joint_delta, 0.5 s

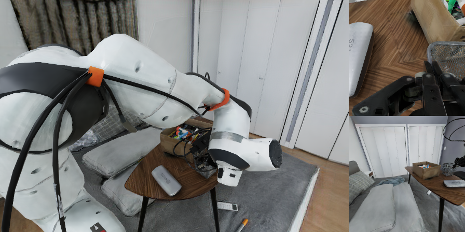R joints 1 -9 -36 -139 50 108 41, 441 -78 108, 28 75 -60, 96 -25 14, 5. Camera -73 -339 590, 72 53 -44, 58 -81 -3

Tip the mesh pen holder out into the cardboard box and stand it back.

R502525493514520478495527
